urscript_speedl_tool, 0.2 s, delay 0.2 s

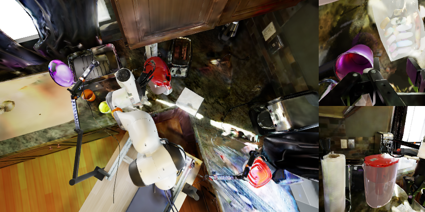R -170 1202 359, -1 100 9, -13 9 -99, 42. Camera 1354, 1 98 20, 100 -1 0

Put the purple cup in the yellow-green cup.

speedl(in_tool([-0.048, -0.020, 0.055, 0.00, 0.01, -0.05]), a=5)
rq_move(133)
